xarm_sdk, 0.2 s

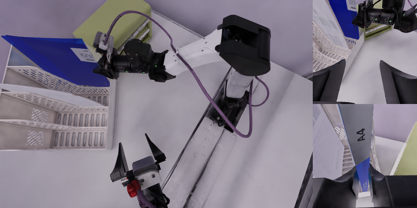R 484 -97 187, 89 45 -10, 44 -90 -6, 16. L 213 41 275, 80 -60 -5, -60 -80 -3, 69. Camera 150 21 736, 14 -21 -97, -85 -53 -1
right.set_servo_cartesian([484.1, -96.8, 187.1, -150.7, -83.4, -2.9])
right.set_gripper_position(153)
left.set_servo_cartesian([212.9, 41.2, 274.6, -146.4, -86.7, -70.5])
left.set_gripper_position(672)

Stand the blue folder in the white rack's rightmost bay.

right.set_servo_cartesian([481.7, -99.0, 179.4, -158.5, -82.3, 4.8])
right.set_gripper_position(0)
left.set_servo_cartesian([212.9, 41.4, 274.8, -144.9, -86.7, -72.1])
left.set_gripper_position(681)
